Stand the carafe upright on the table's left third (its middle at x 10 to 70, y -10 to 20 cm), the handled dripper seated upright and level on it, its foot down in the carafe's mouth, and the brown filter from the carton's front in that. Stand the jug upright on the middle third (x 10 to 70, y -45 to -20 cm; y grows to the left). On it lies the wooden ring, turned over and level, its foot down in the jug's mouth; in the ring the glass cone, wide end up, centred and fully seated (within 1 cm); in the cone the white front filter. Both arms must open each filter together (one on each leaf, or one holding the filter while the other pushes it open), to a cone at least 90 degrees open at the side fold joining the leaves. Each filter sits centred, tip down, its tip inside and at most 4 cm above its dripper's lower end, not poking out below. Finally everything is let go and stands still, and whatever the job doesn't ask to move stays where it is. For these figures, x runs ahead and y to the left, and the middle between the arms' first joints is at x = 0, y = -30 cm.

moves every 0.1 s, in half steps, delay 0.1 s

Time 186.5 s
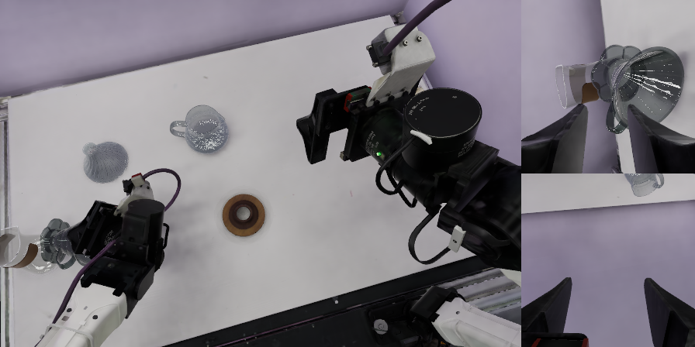C571 R519609313457539581410483461089 L407668278422540548547588502036

L464528505
L475522510
L482522514
L484524514497504497500
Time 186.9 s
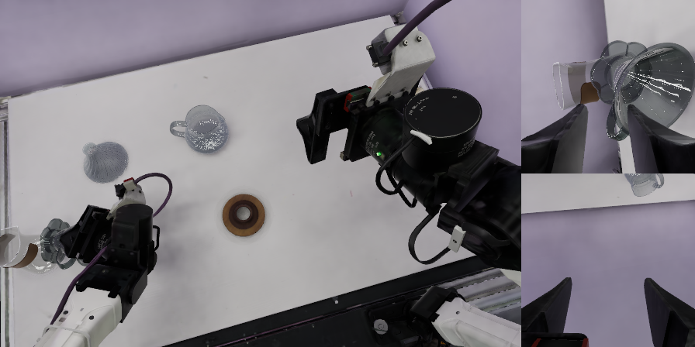C571 R520609313457539581410483461089 L402670277420538547545589503036

L482526512495504497500
L487524511495504497500
L488526507495504497500
L488526507495504497500
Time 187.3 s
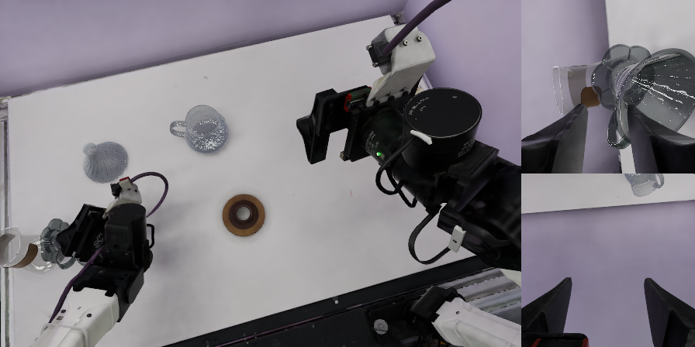C571 R520609313457539581410483461089 L400670278420538547545589504036

L484528506495504497500
L483528508495504497500
L490526508495506497500
L496522509495506495500
